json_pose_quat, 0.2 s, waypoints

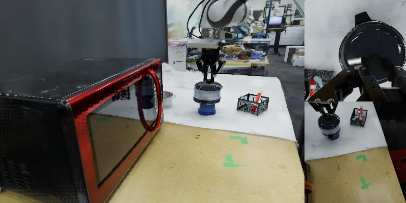R 692 -261 165, 1 0 -100, 100 -8 1, 31. Camera 316 577 394, 61 -71 -35, -77 -64 -4
{"arm": {"position": [0.692, -0.261, 0.165], "rotation": [0.005, 0.735, 0.679, 0.004], "gripper": 0.031}}

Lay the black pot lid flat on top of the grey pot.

{"arm": {"position": [0.695, -0.261, 0.162], "rotation": [-0.002, 0.736, 0.677, -0.001], "gripper": 0.000}}
